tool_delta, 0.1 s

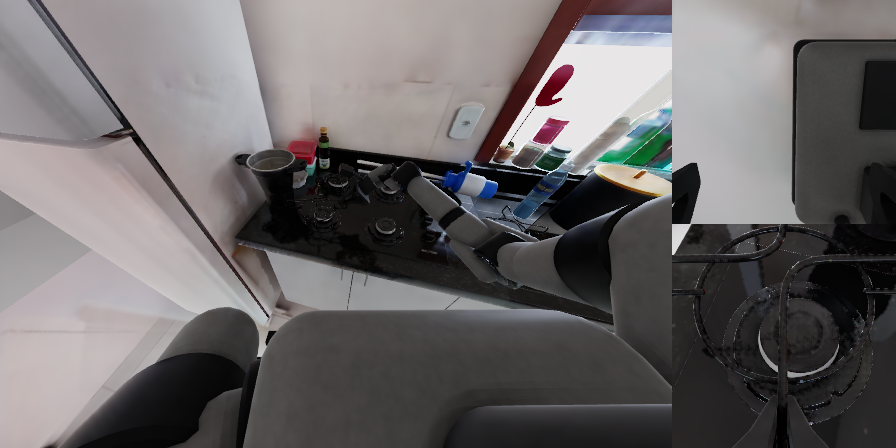R 28 424 523, -74 67 -1, -1 0 100, 5. L -205 850 102, -1 98 18, 100 1 1, 89. Base. Camera 527, 1 72 70, 100 -2 0

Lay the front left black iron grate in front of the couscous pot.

R502500499497500502495 L500500500500500500499 B500500500
